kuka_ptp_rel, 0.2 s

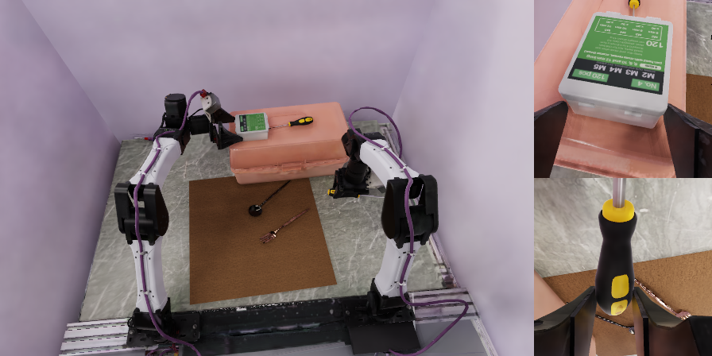R joints 3 112 88 -68 1 101, 364 -255 90, -3 -2 -100, -99 15 3, 31. L joints -9 132 117 -7 67 20, 544 68 243, 21 -97 -14, -98 -22 0, 85. Camera -117 5 946, 55 -3 -84, -8 -100 -2

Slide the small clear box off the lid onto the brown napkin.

R: PTP_REL {A1 -0.54, A2 1.53, A3 -3.02, A4 3.94, A5 -0.20, A6 -0.38}
R: GRIP(0.3)
L: PTP_REL {A1 -0.01, A2 0.87, A3 1.63, A4 -0.98, A5 0.70, A6 0.38}
L: GRIP(84.9)
